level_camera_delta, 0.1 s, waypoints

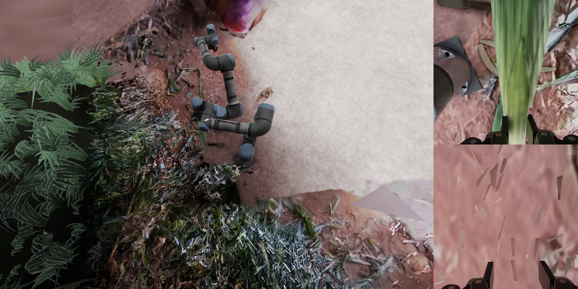R -55 1842 1817, 0 100 -1, -100 0 2, 51. L -151 1670 953, -3 98 18, -98 0 -21, 22. Camera 1993, 0 92 39, 100 0 0

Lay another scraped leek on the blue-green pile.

R500501500500500500499 L540460390503502501478
